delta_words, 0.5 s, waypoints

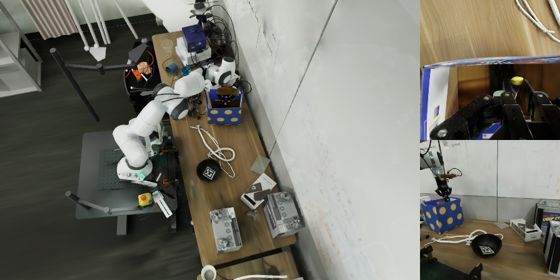R 107 1733 1180, -1 97 -24, -100 0 7, 13. Camera 1980, 0 89 46, 100 0 0

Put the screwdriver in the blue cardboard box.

R right 7 down 100 away 3 tipaway 1 ccw 2 close 13
